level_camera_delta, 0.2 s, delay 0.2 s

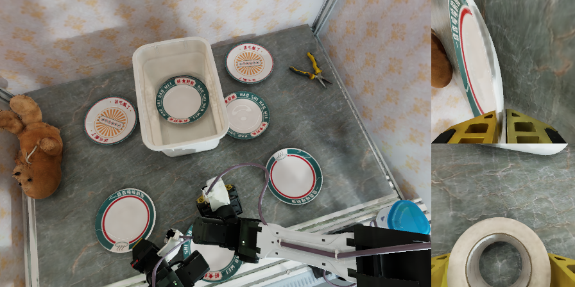R -2 718 66, -29 72 63, 91 0 42, 66. L -206 713 -72, -61 60 52, 40 80 -44, 6. Camera 753, 0 95 30, 100 0 0

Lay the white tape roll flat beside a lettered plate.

R503503501501501499520 L501500498500500499525
